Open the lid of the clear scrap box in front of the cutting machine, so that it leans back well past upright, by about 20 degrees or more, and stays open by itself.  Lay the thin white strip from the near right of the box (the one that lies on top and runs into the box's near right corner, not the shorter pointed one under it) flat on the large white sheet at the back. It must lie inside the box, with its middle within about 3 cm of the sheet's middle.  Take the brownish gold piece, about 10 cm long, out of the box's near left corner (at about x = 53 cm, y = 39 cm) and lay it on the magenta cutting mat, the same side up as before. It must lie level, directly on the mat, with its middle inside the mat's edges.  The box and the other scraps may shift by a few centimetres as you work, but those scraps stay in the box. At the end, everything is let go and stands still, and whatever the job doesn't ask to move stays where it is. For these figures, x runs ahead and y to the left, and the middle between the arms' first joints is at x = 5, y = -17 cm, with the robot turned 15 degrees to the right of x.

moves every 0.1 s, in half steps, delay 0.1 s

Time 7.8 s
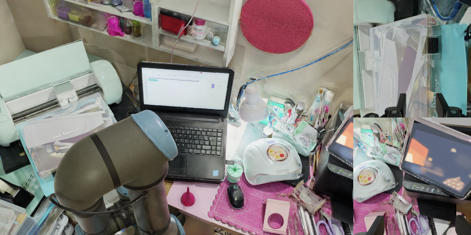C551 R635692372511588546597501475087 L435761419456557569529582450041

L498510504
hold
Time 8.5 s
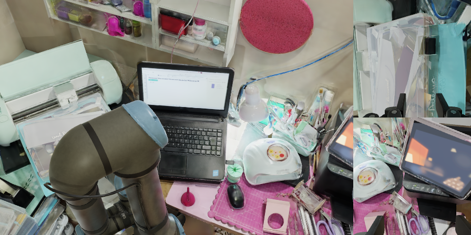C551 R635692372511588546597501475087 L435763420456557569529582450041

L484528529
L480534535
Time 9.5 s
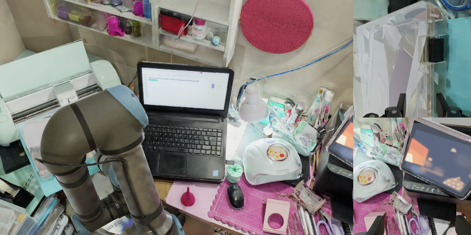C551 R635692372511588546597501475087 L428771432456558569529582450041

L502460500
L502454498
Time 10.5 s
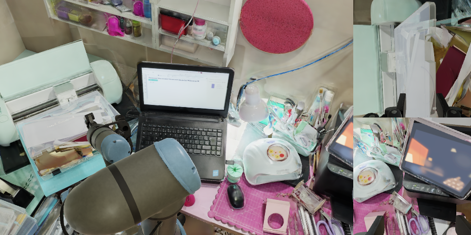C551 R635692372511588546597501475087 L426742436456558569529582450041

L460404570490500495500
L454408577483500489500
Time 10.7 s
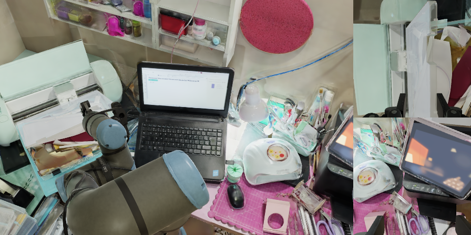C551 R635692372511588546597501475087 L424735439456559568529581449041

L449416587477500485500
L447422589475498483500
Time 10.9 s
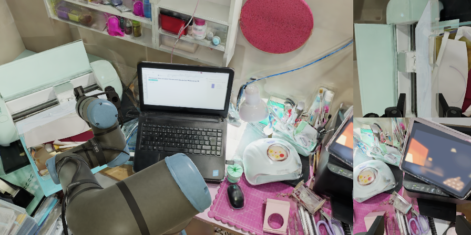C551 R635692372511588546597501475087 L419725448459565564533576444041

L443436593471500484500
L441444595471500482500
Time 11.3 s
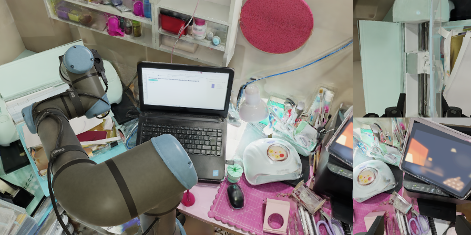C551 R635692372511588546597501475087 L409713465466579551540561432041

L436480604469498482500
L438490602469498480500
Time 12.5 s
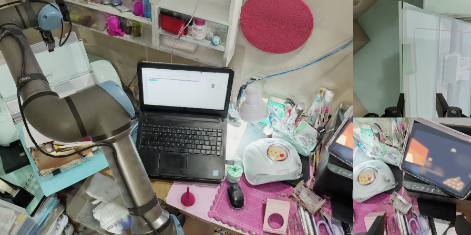C551 R635692372511588546597501475087 L381716510487598517551521417041

L480526531
L481522527
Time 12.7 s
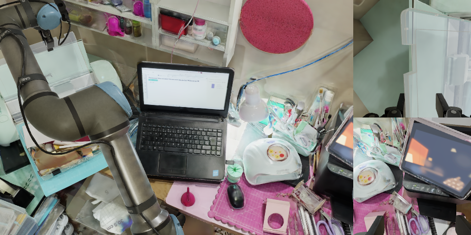C551 R635692372511588546597501475087 L378719515487598517551521417041

L491512513
L494506506
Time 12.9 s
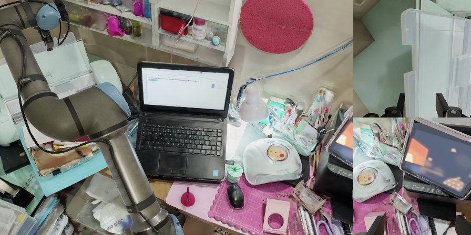C551 R635692372511588546597501475087 L376721517487598517551521417041

hold
hold
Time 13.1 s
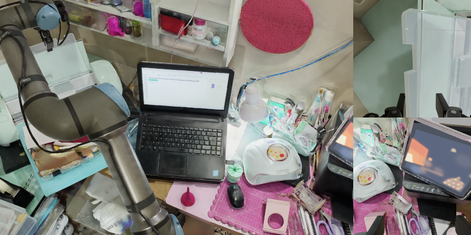C551 R635692372511588546597501475087 L376722517487598516551521416041

hold
hold
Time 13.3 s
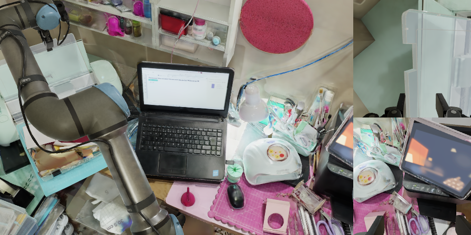C551 R635692372511588546597501475087 L376721517487598517551521417041

L498488502
L498476504
L504448494
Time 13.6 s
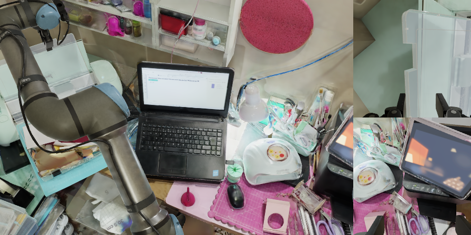C551 R635692372511588546597501475087 L376720518487598517551521417041

L511432483
L533444446
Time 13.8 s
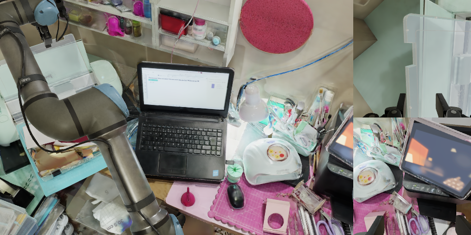C551 R635692372511588546597501475087 L376716517487598516551521416041

L531470450
L549496417
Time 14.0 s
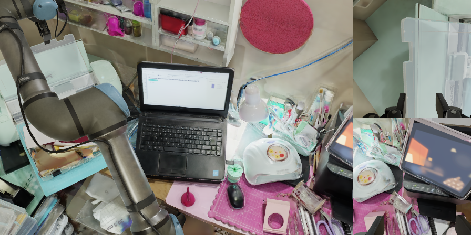C551 R635692372511588546597501475087 L379711513487598516551521416041

L547502405500504500500
L561522368496508500500
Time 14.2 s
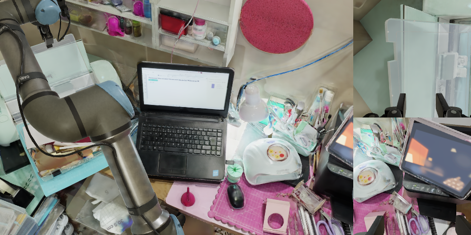C551 R635692372511588546597501475087 L383711506487598516551520416041

L545542371496512500494
L537558372494516500494
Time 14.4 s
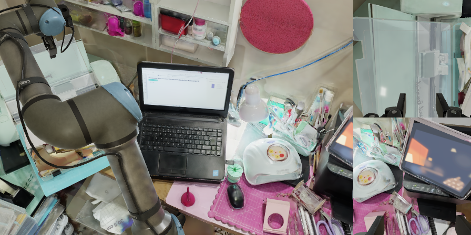C551 R635692372511588546597501475087 L388714494488598515548519415041

L529566374494518500491
L529566374494518500500
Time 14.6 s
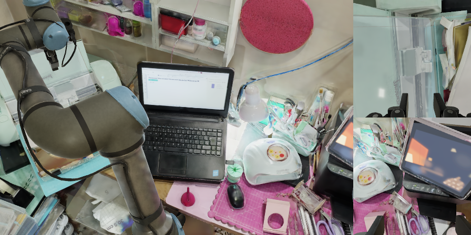C551 R635692372511588546597501475087 L390718486489598514545518413035

L529568374494516500493
L529568372494518498500
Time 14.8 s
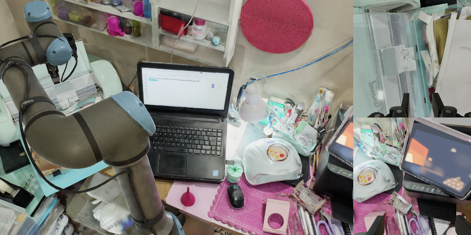C551 R635692372511588546597501475087 L393726471490599512539515409032

L531568374494518498493
L531568374496518498500
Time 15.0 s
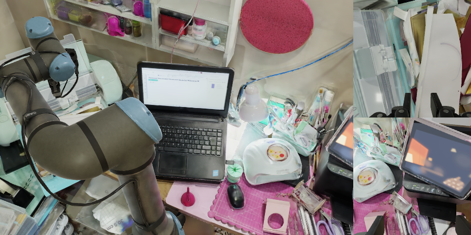C551 R635692372511588546597501475087 L396732460491599511534513407028

L529572376496516500494
L529574378496516500500
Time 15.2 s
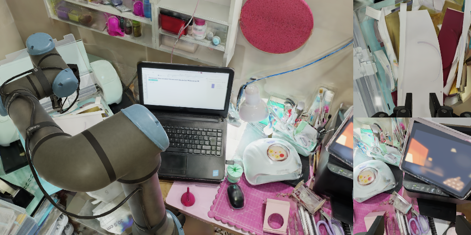C551 R635692372511588546597501475087 L399739448492599510529512405024

L523580405496512500500
L518584429498506500500
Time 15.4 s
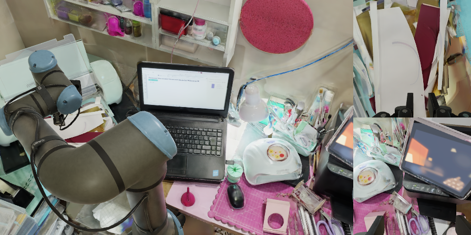C551 R635692372511588546597501475087 L402746438492599509524510404022

L510568461
L507546476
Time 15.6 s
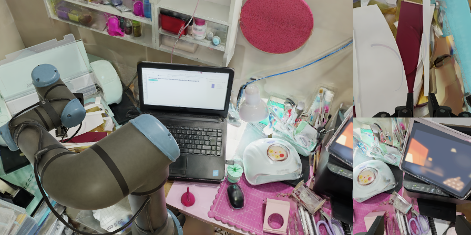C551 R635692372511588546597501475087 L403753432492599508523510403022

L502518492
L502508496
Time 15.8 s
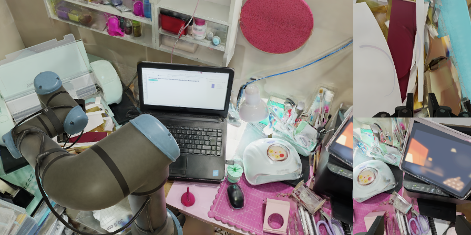C551 R635692372511588546597501475087 L403757430492599508523510403022

hold
hold
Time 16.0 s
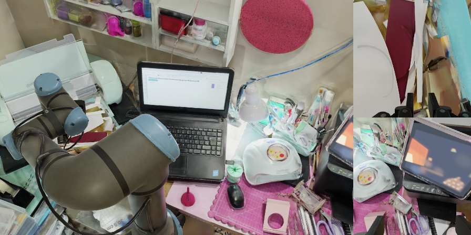C551 R635692372511588546597501475087 L403757430492599508523510403022

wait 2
L500514502
L498528502
L496554504
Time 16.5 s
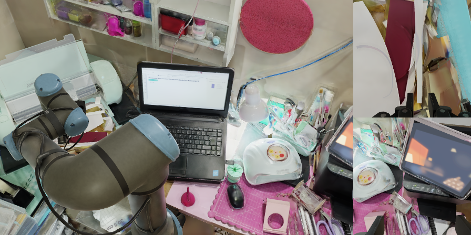C551 R635692372511588546597501475087 L403758430492599508523510403022

L496568506
L496560504
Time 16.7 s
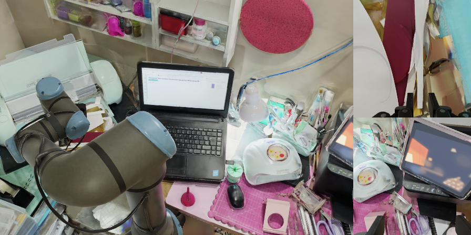C551 R635692372511588546597501475087 L403763431492599509523510403022

L498540504
L498520502
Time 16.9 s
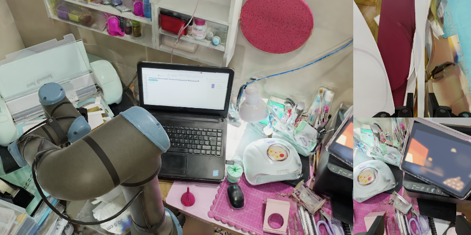C551 R635692372511588546597501475087 L403768431492599508523510403022

L498514500
L500508500
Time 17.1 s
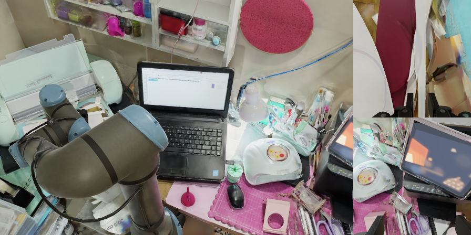C551 R635692372511588546597501475087 L403770431492599508523510403022

L500508500
L500506500
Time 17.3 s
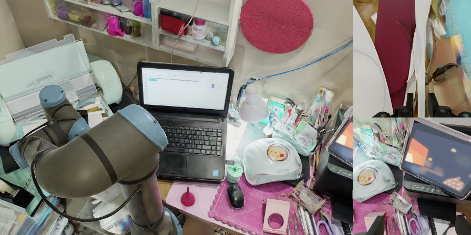C551 R635692372511588546597501475087 L403771431492599508523510403022

hold
hold
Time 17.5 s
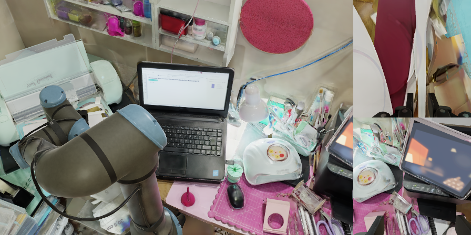C551 R635692372511588546597501475087 L403771431492599508523510403022

hold
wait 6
L500502500500498500478
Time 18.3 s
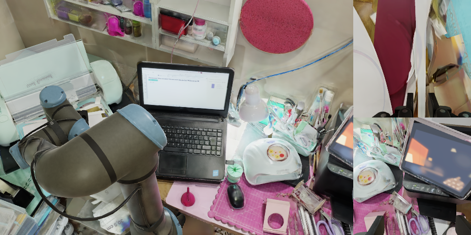C551 R635692372511588546597501475087 L403771431492599508523510403022

L500502500500498500478
L500502500500500500479
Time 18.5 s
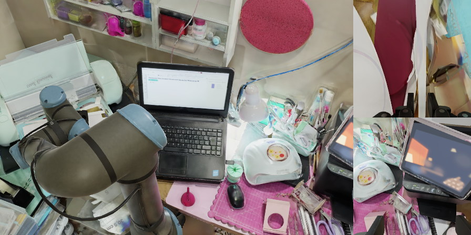C551 R635692372511588546597501475087 L403771431492599508523510403014

L502498500500500500492
L500498500500500500492
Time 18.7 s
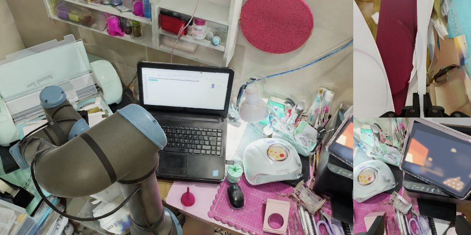C551 R635692372511588546597501475087 L403771431492599508523510403008

L500496500500500500492
L500484500
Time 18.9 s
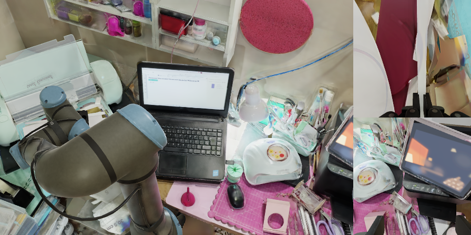C551 R635692372511588546597501475087 L403772431492599508523510403008

L502470500
L502460500
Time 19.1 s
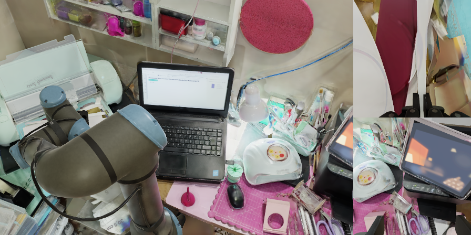C551 R635692372511588546597501475087 L403771431493599508523509403008

L502458500
L500472500
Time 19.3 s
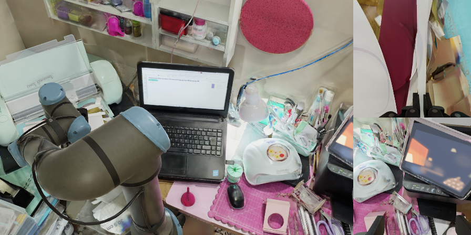C551 R635692372511588546597501475087 L403768430493599508523509403008

L498484502
L498496502
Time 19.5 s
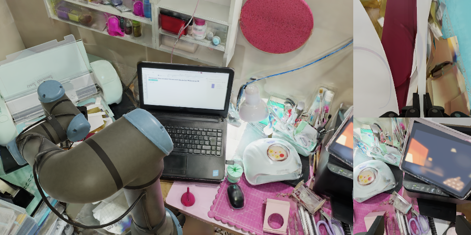C551 R635692372511588546597501475087 L403765430493599508523509403008

L498496502
L498496502
L498496502
L498496502
hold
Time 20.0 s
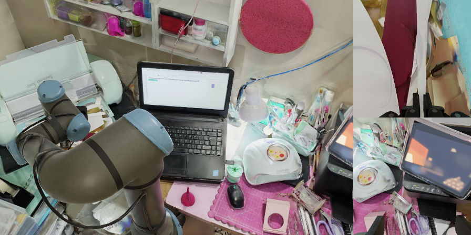C551 R635692372511588546597501475087 L403765430492599508523509403008

hold
hold
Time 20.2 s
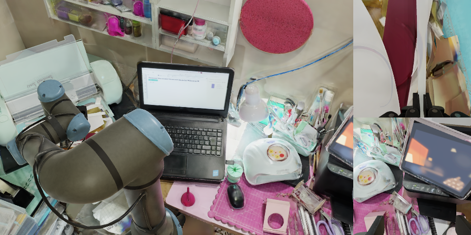C551 R635692372511588546597501475087 L403765430492599508523510403008

hold
L486498507
L475496515
L440492535500496500492
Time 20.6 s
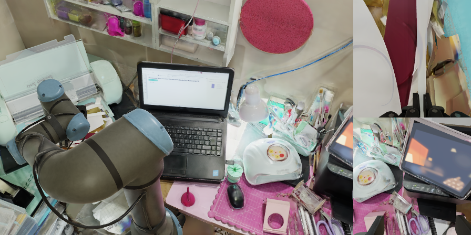C551 R635692372511588546597501475087 L402764431492599508523510403008

L415490551
L388486566500494498492
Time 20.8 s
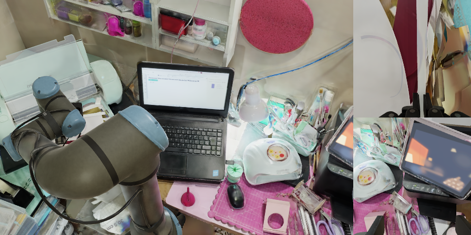C551 R635692372511588546597501475087 L396763435492599508524510403008

L382486571500494498492
L409506555
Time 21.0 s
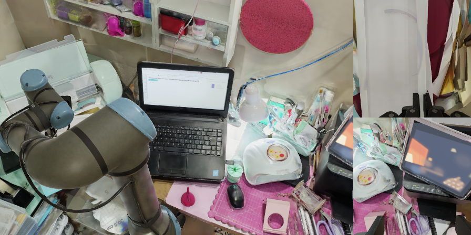C551 R635692372511588546597501475087 L386761441492599508525510404008

L442528535
L479536513
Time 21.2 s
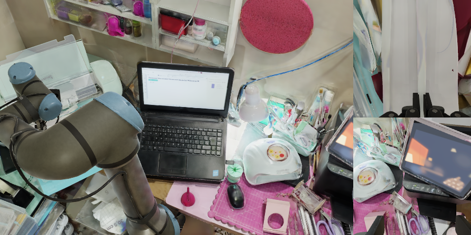C551 R635692372511588546597501475087 L378761445492599509527510404008

L490526507
L498514502500500500514
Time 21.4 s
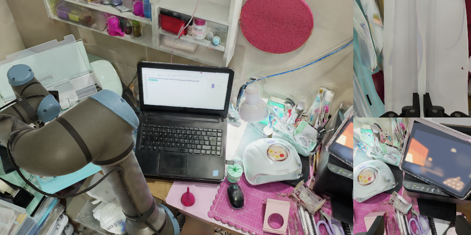C551 R635692372511588546597501475087 L376765447492599508527510404008

L500508500500500500512
L502504498500500500518
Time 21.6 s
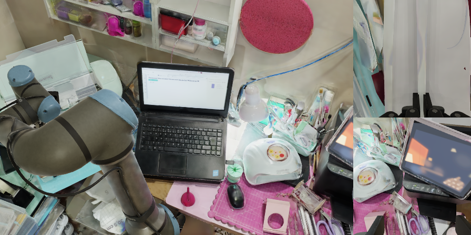C551 R635692372511588546597501475087 L376765447492599509527511404013

L502504498498500498508
L502504498498500498505
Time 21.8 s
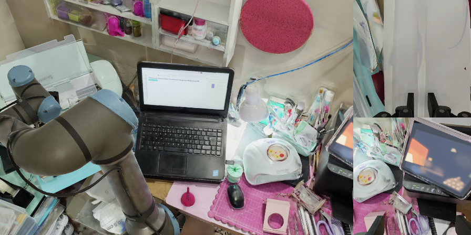C551 R635692372511588546597501475087 L376766447492599509527510404023

hold
hold
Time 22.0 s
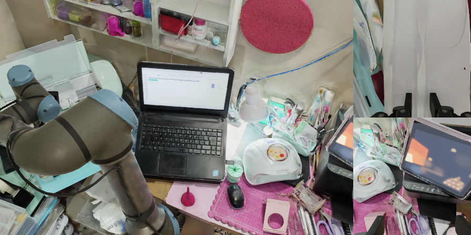C551 R635692372511588546597501475087 L376766447492599508527510404026

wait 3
L502488498500500500505
L502476498500500500505
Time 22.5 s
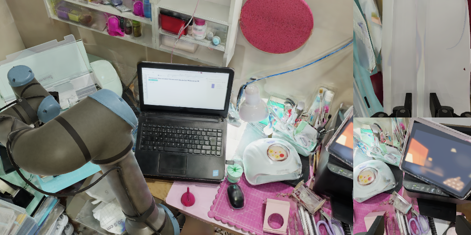C551 R635692372511588546597501475087 L376766447493599508527509404026

L507446488500504502517
L511424479500510502513
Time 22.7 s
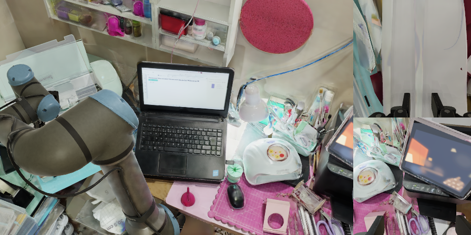C551 R635692372511588546597501475087 L376765447493599508527509404030

L529444440498534504524
L541478412496554504512
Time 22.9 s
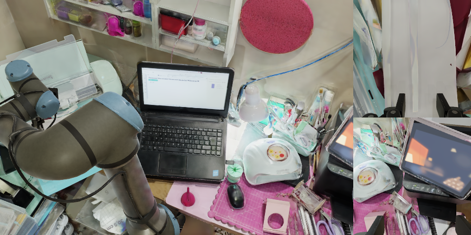C551 R635692372511588546597501475087 L377759445492599508525509404043

L552506389496568506522
L548506391496568506511
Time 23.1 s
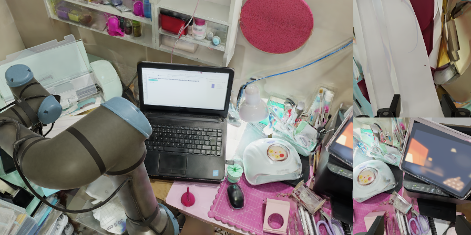C551 R635692372511588546597501475087 L382757435492599508504508400055

L541508406496558506517
L534504422496548504507
